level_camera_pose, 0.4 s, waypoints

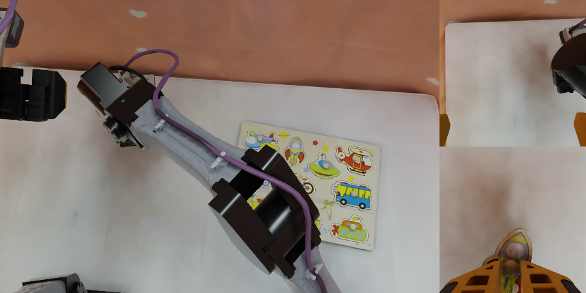R -145 740 331, -7 94 35, 99 3 12, 11. L -278 493 279, 4 88 47, 100 1 -10, 93. Camera 813, 0 93 37, 100 0 0
R464685333493594535599503512011 L430623320504588547600501490093

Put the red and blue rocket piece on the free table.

R460691332498594533600499509000
